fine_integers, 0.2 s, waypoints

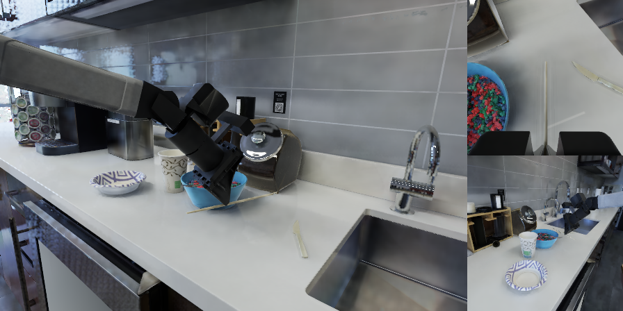R 411 -267 63, 60 -38 -71, -60 -80 -8, 3. Camera -80 -488 293, 90 37 -24, 38 -92 3
41096,-26747,6305,25978,-9054,11121,258

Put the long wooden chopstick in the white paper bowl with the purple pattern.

41481,-27721,9673,25201,-8875,12245,0
